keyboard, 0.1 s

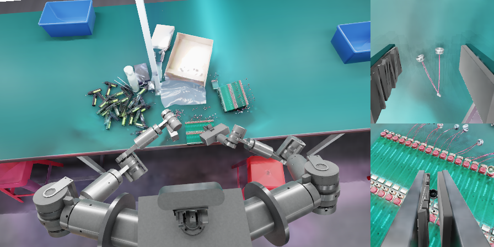R 101 1313 645, -40 64 66, 86 2 51, 6. L -112 1347 615, 5 100 4, 40 1 -92, 42. Camera 1381, -2 89 46, 100 2 0

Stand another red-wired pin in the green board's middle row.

R> x2 L> d1 s1 k1 e6 j1
